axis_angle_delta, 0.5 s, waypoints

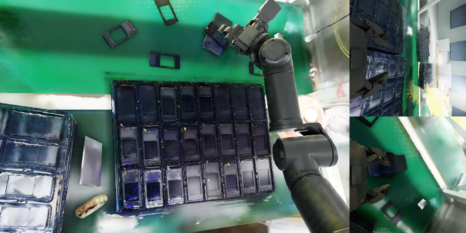R 549 -556 30, 25 -42 -87, -86 -51 0, 70. L 482 448 219, 76 -30 -58, -37 -93 -1, 92. Camera 341 80 845, 3 -37 -93, -37 -87 33

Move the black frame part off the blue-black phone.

right position: -0.2 0.1 -1.4; rotation: -0.74 0.02 0.67 0.5; gripper: 0.0
